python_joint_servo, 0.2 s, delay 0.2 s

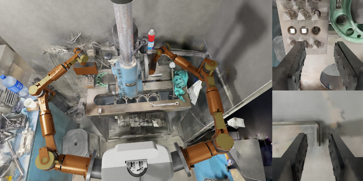R joints -1 70 12 -48 92 75 -35, 698 -165 27, 17 18 -97, 96 -26 13, 18. L joints -4 59 -19 -70 -94 101 -53, 614 312 115, 0 0 -100, -1 -100 0, 24. Camera -84 -1 1084, 49 -3 -87, -8 -100 -1
right.servo_j([-0.022, 1.221, 0.202, -0.837, 1.614, 1.309, -0.618])
right.gripper.move(0.018)
left.servo_j([-0.069, 1.035, -0.331, -1.214, -1.634, 1.764, -0.924])
left.gripper.move(0.024)

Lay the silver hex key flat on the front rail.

right.servo_j([-0.028, 1.229, 0.202, -0.823, 1.611, 1.304, -0.626])
